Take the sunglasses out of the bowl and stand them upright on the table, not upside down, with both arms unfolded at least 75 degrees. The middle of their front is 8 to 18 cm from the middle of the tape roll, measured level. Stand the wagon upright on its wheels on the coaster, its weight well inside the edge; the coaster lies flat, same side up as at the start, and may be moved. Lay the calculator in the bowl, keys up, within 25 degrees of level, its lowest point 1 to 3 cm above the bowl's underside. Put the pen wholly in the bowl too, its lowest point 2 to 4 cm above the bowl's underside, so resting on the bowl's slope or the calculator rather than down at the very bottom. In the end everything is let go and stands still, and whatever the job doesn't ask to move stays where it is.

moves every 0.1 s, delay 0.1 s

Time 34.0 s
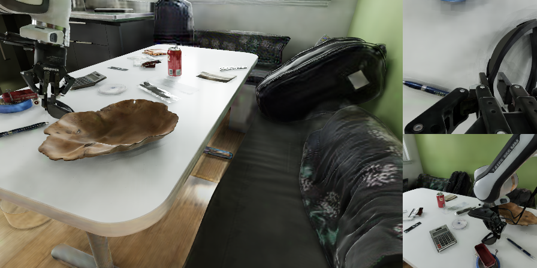C530 R388572410483595473562531572020e347431352

R499498499
R499498499
R499498499
R499498499
R499498499
R499498499
R500492500
R502485502
R503476505
R504468508
R506471510502501499500
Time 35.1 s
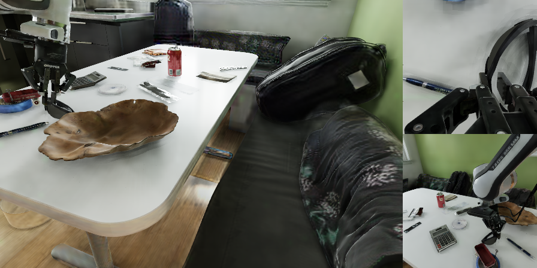C530 R388569411484595473561531572020e348430351

R506477511504501498500
R507487511507501495500
R508495510510501493500
R506500508509501493500
R503504504511501492482
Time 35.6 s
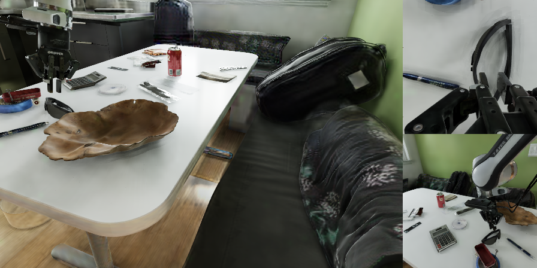C530 R392563416487597479563525574020e348427349

R502506502512502492482
R500505501511502493486
R498506499512503494495
R497506499512503494500
R498506499513503494500
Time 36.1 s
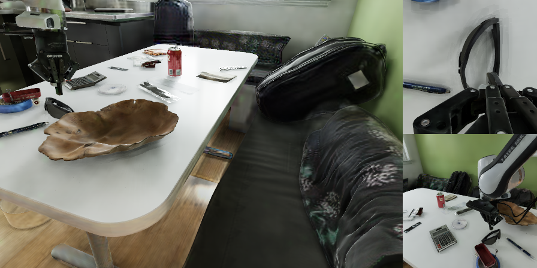C530 R394565418496599489564511576001e346425347

R497504498510502496500
R496501498507501498498
R497498498505501499498
R497497500505501500498
R498497500505501500498
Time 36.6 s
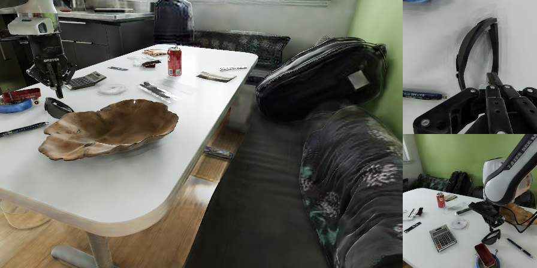C530 R394568418501600495566503575001e344425346

R497497500504501500498
R497498498503500500498
R498498499
hold
hold
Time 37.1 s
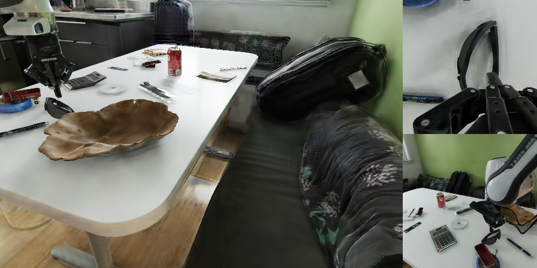C530 R393567418501600499567500575001e344423345

R502500500
R502500500
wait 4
R499504498
R497507496500502500498
R497515496500503500498
